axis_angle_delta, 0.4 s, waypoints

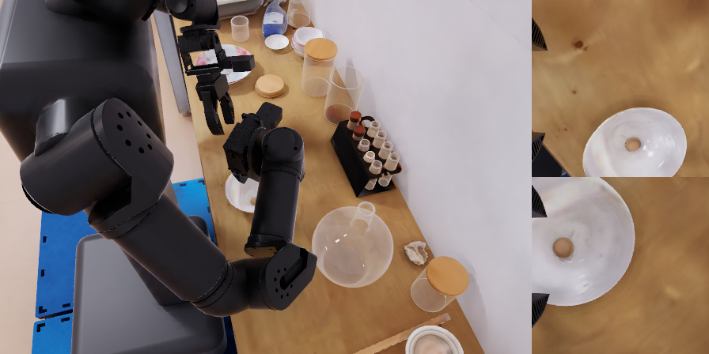R 247 5 105, 12 15 -98, 77 -64 -1, 64. L 197 198 115, 12 -44 -89, -48 -81 34, 68. Camera 141 -545 935, 13 56 -82, 97 -22 0

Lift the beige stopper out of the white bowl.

right position: -0.5 1.9 -2.2; rotation: -0.62 0.45 0.64 7.5; gripper: 6.3
left position: 0.0 0.0 0.0; rotation: 0.36 0.08 -0.93 0.1; gripper: 6.7
